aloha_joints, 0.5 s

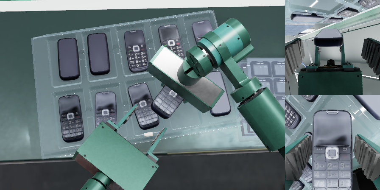R joints -65 102 71 -80 -8 93 74, 432 -82 115, 25 4 -97, -59 -78 -19, 54. L joints 70 89 -7 -65 67 52 85, 352 -12 125, 79 -55 -26, 60 77 21, 72. Camera 25 6 1051, 39 -1 -92, -3 -100 0
[1.229, 1.557, -0.127, -1.140, 1.166, 0.912, 1.491, 0.91, -1.137, 1.773, 1.240, -1.399, -0.141, 1.629, 1.287, 0.68]

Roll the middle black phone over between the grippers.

[1.226, 1.567, -0.127, -1.133, 1.164, 0.910, 1.490, 0.90, -1.129, 1.762, 1.216, -1.399, -0.123, 1.637, 1.325, 0.55]
